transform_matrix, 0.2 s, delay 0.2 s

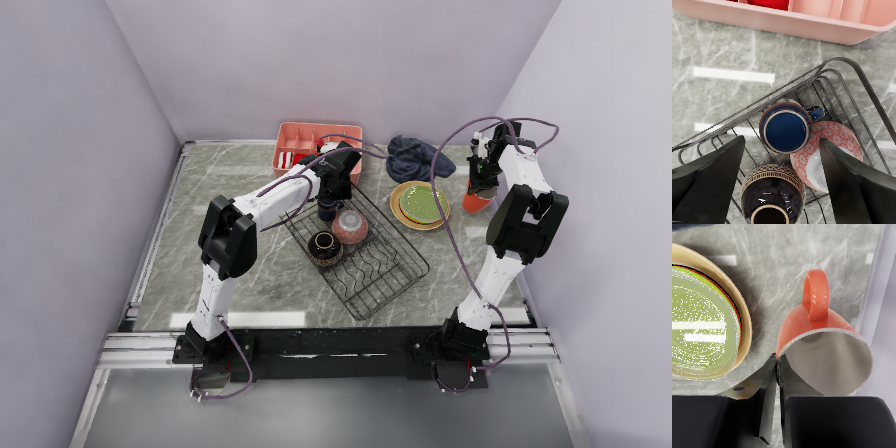R 450 -438 109, 40 1 -92, 1 -100 -1, 5. L 413 18 131, 61 7 -79, 9 -100 -2, 79. Camera -126 10 857, 51 -2 -86, -1 -100 2
right matrix: 0.917 0.009 0.398 0.450 0.005 -1.000 0.011 -0.438 0.398 -0.008 -0.917 0.109; gripper: 0.005
left matrix: 0.790 0.095 0.606 0.413 0.065 -0.995 0.071 0.018 0.610 -0.016 -0.792 0.131; gripper: 0.079

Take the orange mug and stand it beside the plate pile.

right matrix: 0.921 0.009 0.390 0.455 0.004 -1.000 0.014 -0.437 0.390 -0.011 -0.921 0.088; gripper: 0.000
left matrix: 0.783 0.096 0.614 0.415 0.074 -0.995 0.061 0.014 0.618 -0.002 -0.787 0.094
